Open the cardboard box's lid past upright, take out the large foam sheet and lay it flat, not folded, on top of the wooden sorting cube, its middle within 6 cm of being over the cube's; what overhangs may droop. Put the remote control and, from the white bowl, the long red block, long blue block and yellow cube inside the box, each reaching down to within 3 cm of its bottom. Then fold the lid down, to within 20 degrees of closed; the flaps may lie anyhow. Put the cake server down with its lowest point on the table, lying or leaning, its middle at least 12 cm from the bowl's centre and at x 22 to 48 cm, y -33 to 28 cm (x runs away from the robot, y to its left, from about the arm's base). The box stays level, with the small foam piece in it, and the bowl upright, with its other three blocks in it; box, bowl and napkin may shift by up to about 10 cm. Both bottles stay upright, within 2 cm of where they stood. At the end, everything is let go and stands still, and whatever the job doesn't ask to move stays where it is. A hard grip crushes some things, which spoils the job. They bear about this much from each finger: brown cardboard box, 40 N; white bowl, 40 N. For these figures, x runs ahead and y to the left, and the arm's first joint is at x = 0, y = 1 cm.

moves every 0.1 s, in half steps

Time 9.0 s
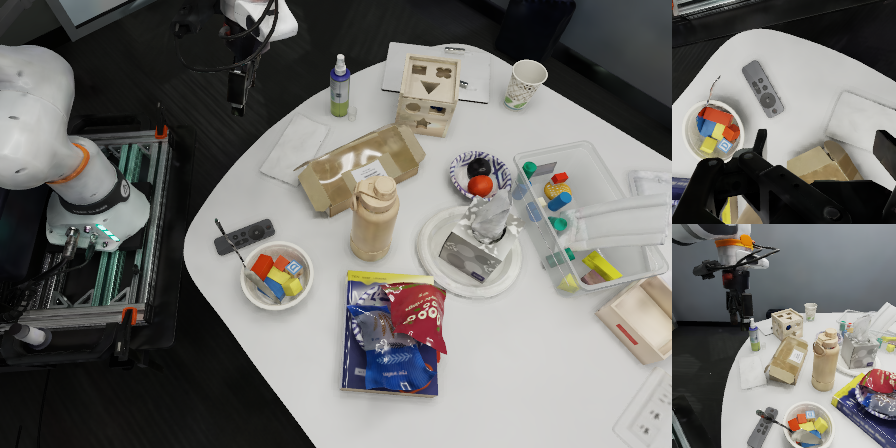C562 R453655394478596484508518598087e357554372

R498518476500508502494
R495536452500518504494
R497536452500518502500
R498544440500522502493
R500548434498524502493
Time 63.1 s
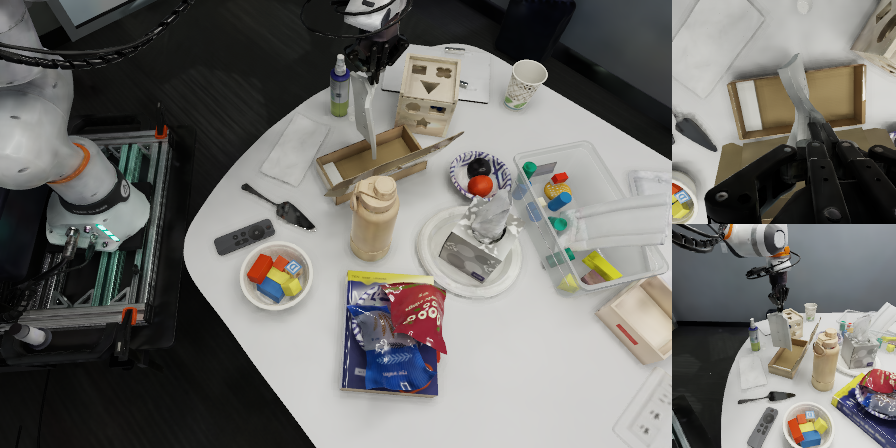C562 R516667422500600499595500531006e411563378

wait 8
R508498530502510496495
R516496559501520492495
R514496563501520492495
R519498581499524490495
R528498588499526488495
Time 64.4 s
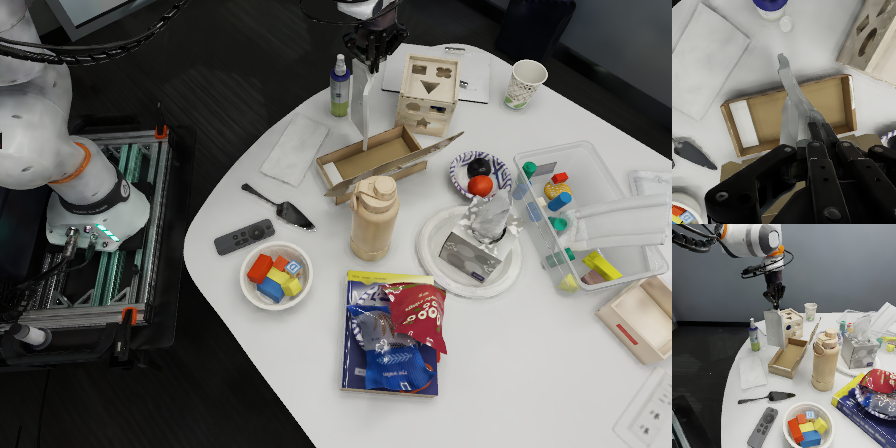C562 R517666429504600501597496522006e411563380

R538498594497530486495
R542498598497532486495
R546498599497532486495
R548498599497534486495
R558500596497534482495
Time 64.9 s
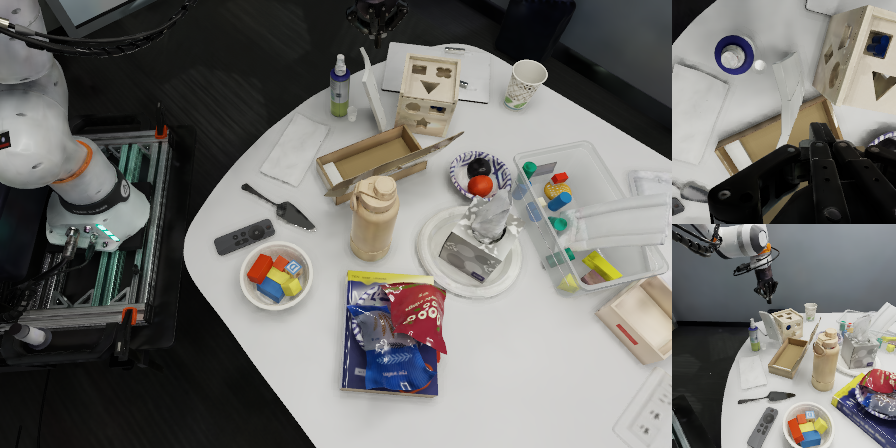C562 R520664448513599500599487501001e415566386

R568504592497532480500
R570506586497530480500
R588512561496524476500
R607518537494518472500
R616522521494512470500
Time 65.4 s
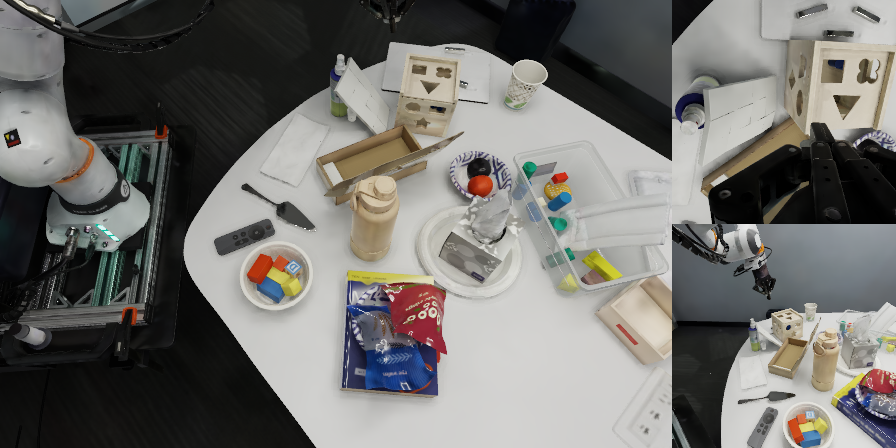C562 R531665460525597497596474487000e421573393

R617530507494508472500
R614538503494506474500
R612540499494504476500
R610546499495504478500
R608550501495502480500
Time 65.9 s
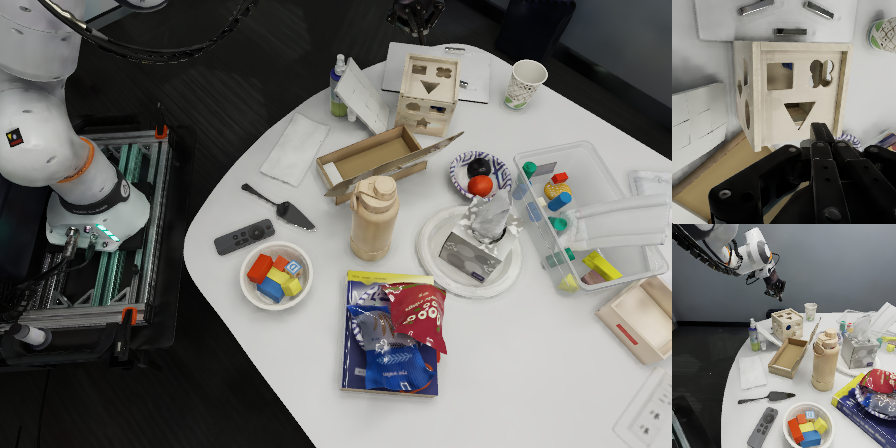C562 R549672457538592495591462485000e428581397

R606554503495502480500
R606556503495502482500
R606556503495502482500
R603554505495502482500
R579538509495502486500
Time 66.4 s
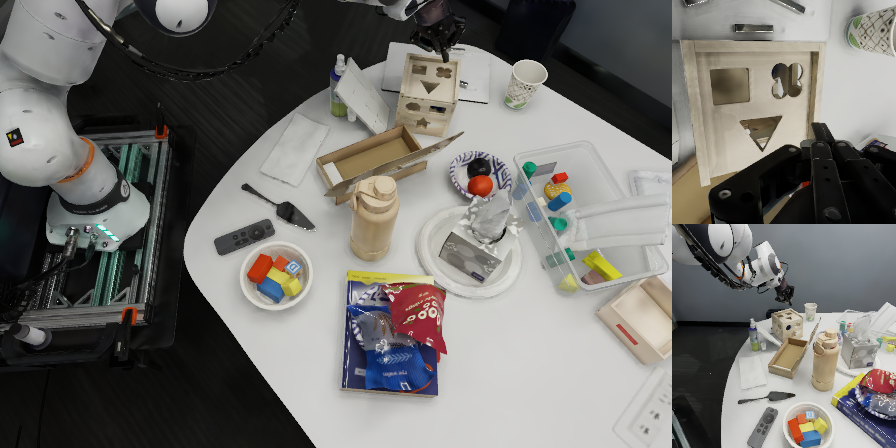C562 R562681455544589494588455485000e435591399

R571532512495500488500
R565526512495500490500
R563524510495500492500
R559524506495500492500
R544520505496498494500
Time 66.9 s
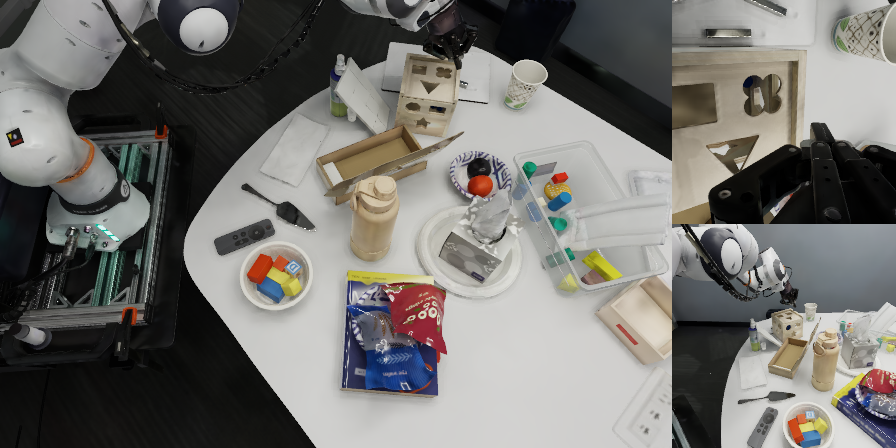C562 R572686455548588493586452484000e440602401

R538518504494498496500
R534514504494498498500e515556517
R534514502
R530516502
R526518504
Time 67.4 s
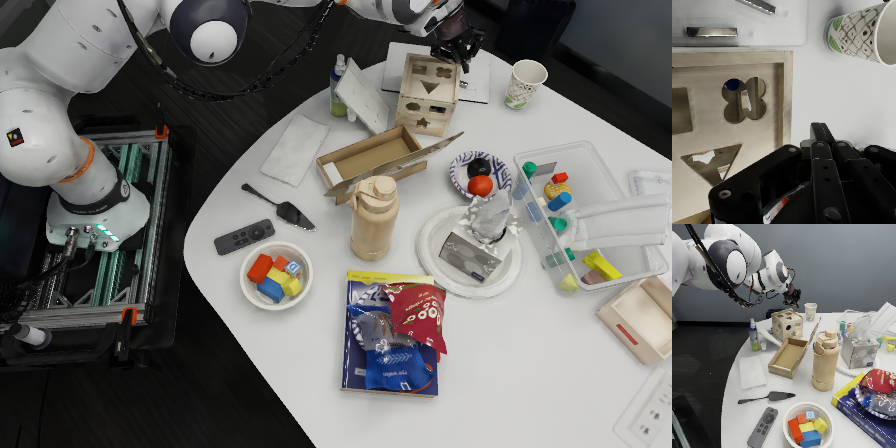C562 R577688454549587493585450485000e443608402

R524518506
R520514507
R514512507496500500516
R510508505496500500516
R506506504496500500527
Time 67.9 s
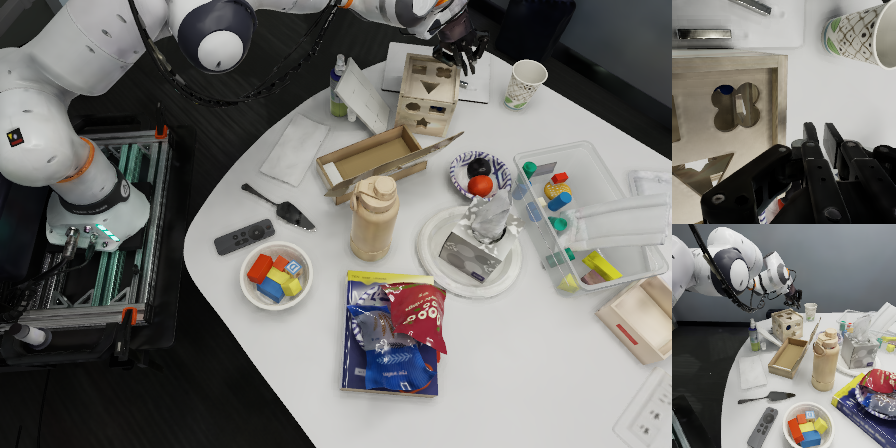C562 R579690454550587493585450485016e444612403

R506504504496500500518
R504504504496500502511
R504504506
R506500506
R506496504
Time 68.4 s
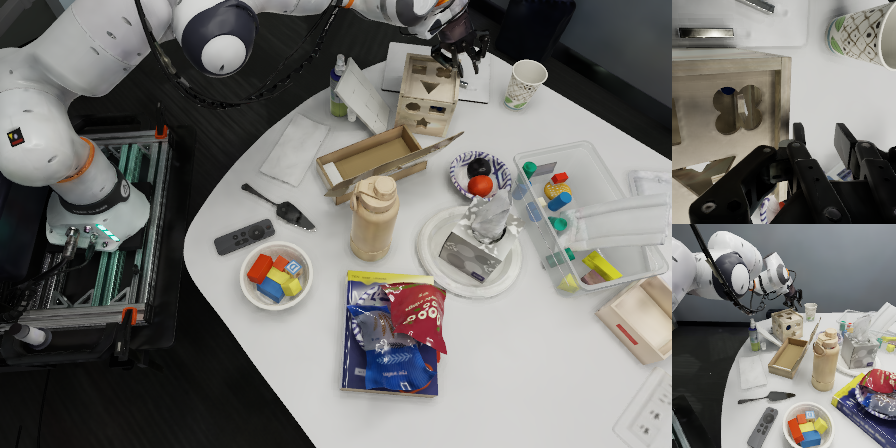C562 R579691455549587492586451486031e444614404

R504496502
R502496498
hold
hold
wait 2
R492468501500498502507
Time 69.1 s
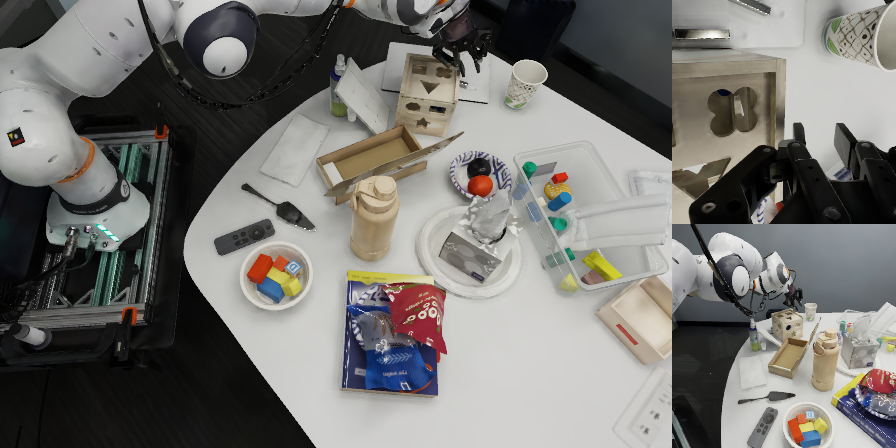C562 R580690455549587492586450486032e444615404

R486436501500496502507
R450410507501488514519
R417396511502480526514
R383398515504474536526
R365404515503470540517
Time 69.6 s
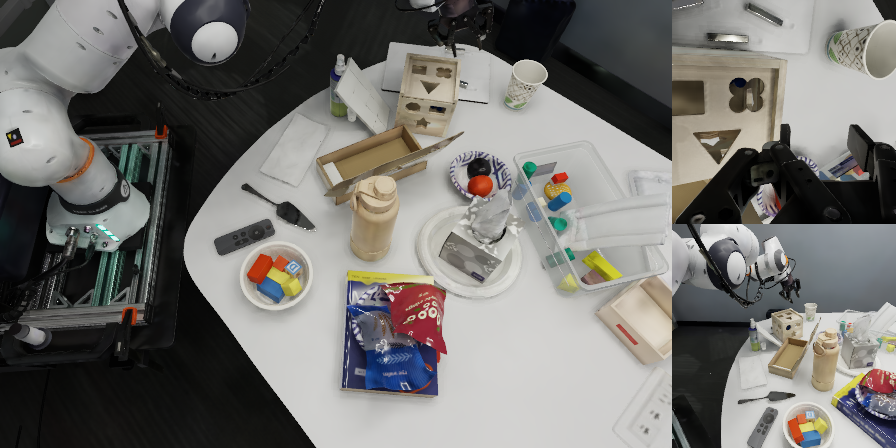C562 R572676458541591497591459493055e442606402

R392436505502476530515
R424466497501484518508
R451494491499492510500
R467510490498496506500
R473510492
